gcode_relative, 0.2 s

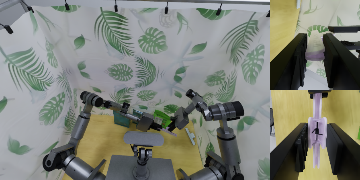R 306 -212 240, -28 45 -85, 91 -15 -38, 22. L 310 -137 218, -18 -94 -28, 32 -33 89, 18. Camera -109 22 1135, 65 4 -76, 7 -100 1

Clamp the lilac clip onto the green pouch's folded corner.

T1 G91 G1 X-0.3 Y0.0 Z0.2 A0.1 B-0.1 C0.2 S15.9
T2 G91 G1 X0.0 Y0.0 Z0.0 A0.0 B0.0 C0.0 S57.7
